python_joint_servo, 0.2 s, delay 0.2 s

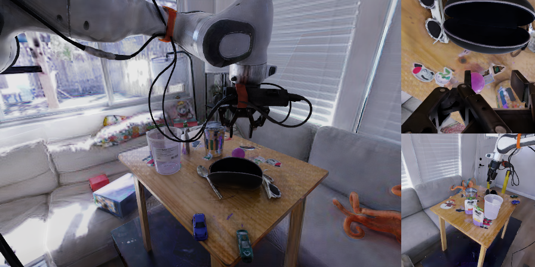R joints -13 7 -3 -96 11 109 -59, 616 -134 156, 16 15 -98, -65 76 1, 53. Camera 133 -456 400, 64 66 -39, 71 -71 -2
arm.servo_j([-0.235, 0.118, -0.048, -1.683, 0.195, 1.907, -1.030])
arm.gripper.move(0.053)

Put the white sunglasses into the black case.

arm.servo_j([-0.311, 0.149, -0.091, -1.707, 0.277, 1.951, -1.269])
